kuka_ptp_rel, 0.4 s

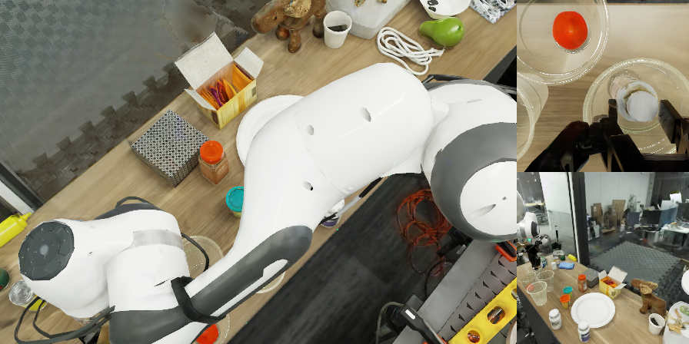R joints 8 63 45 -80 -41 119 59, 518 467 101, -14 0 -99, 0 100 0, 38. Camera 289 415 989, 29 -29 -91, -71 -71 0

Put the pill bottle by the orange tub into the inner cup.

PTP_REL {A1 -0.08, A2 0.04, A3 0.10, A4 0.02, A5 -0.10, A6 -0.03, A7 0.02}
GRIP(38.1)
